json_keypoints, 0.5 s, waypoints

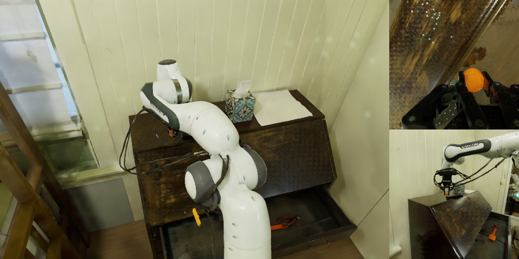R 677 197 312, -2 0 -100, 73 68 -1, 31. Camera -173 157 1074, 75 -5 -66, -7 -100 1
{"arm": {"points": [678.8, 196.8, 431.9, 657.9, 179.1, 312.3, 695.4, 214.2, 311.6]}}

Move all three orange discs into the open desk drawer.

{"arm": {"points": [558.4, 144.1, 406.8, 550.2, 135.5, 286.9, 562.1, 151.7, 286.6]}}
